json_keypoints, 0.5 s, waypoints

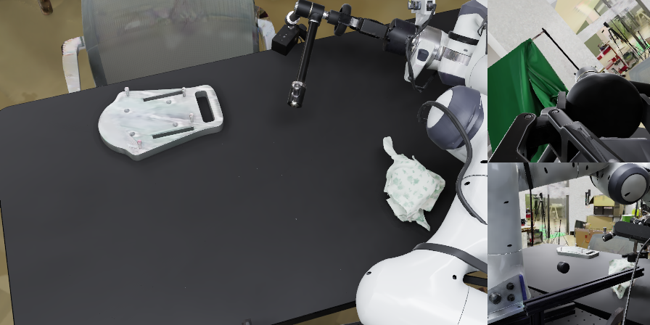R 767 -102 211, 42 88 21, 72 -18 -67, 72. Camera -267 341 1251, 56 -13 -82, -21 -98 0
{"arm": {"points": [717.0, -207.8, 186.2, 734.1, -93.2, 241.7, 800.2, -110.0, 180.1]}}

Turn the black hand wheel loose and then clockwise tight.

{"arm": {"points": [713.7, -208.6, 182.9, 725.0, -92.4, 244.1, 802.9, -112.3, 171.1]}}
